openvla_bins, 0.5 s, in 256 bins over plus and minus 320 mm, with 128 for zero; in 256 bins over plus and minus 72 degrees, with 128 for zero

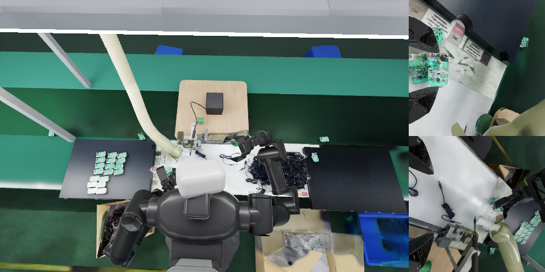R 122 86 1221, -68 30 67, -39 -92 2, 92. L -230 223 1373, -18 -32 93, 92 -39 5, 56. Camera 1407, -1 -39 -92

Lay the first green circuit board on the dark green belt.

128 128 128 128 128 128 255 130 129 127 130 128 129 123
